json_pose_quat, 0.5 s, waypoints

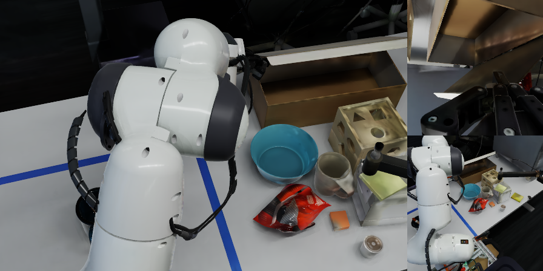R 619 -475 221, 24 -83 -50, 96 28 0, 0. Camera -249 -48 1129, 59 -18 -79, -29 -96 0
{"arm": {"position": [0.619, -0.475, 0.221], "rotation": [0.399, 0.521, 0.693, -0.301], "gripper": 0.000}}

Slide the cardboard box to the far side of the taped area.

{"arm": {"position": [0.653, -0.479, 0.262], "rotation": [0.364, 0.512, 0.735, -0.255]}}
